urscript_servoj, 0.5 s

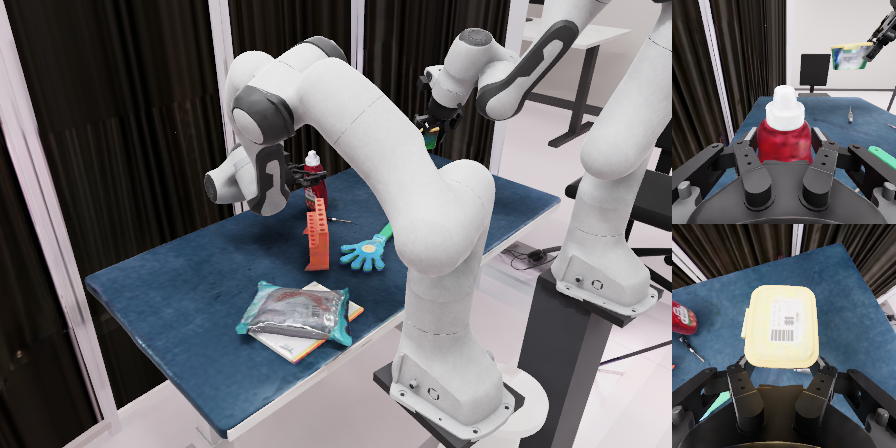R joints 15 -15 -12 -157 -45 165 13, 473 -202 217, 45 -11 -88, -23 -97 0, 65. L joints 26 51 -29 -98 -69 116 96, 654 50 124, 11 -98 -18, -99 -11 0, 62. Camera -463 809 735, 69 -52 -50, -60 -80 0
servoj([0.2640, -0.2635, -0.2118, -2.7388, -0.7920, 2.8747, 0.2220]) # right
rq_move(60) # right
servoj([0.4601, 0.8940, -0.5081, -1.7159, -1.2112, 2.0164, 1.6707]) # left
rq_move(70) # left

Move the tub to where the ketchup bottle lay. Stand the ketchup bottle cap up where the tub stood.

servoj([0.2659, -0.2641, -0.2127, -2.7397, -0.7908, 2.8763, 0.2217]) # right
rq_move(180) # right
servoj([0.4525, 0.8969, -0.5059, -1.7091, -1.2139, 2.0221, 1.6697]) # left
rq_move(189) # left
